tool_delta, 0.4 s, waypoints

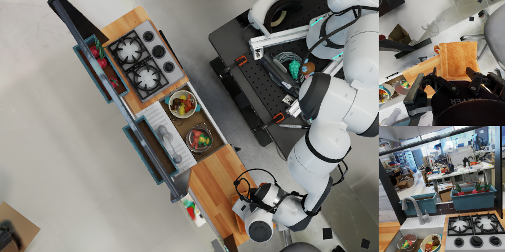R 272 1348 -286, 16 99 2, 15 0 -99, 90. Camera 1473, 1 100 2, 100 -1 0

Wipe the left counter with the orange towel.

done
